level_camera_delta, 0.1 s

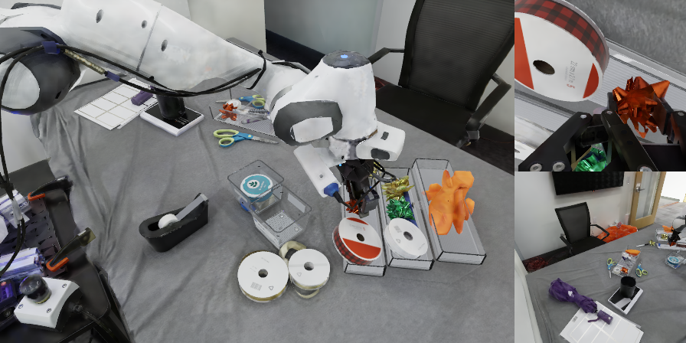R 187 569 496, 19 98 -3, -23 8 97, 39. Camera 619, -4 67 74, 100 6 0

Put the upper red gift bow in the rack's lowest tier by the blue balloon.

R509514499500499499501
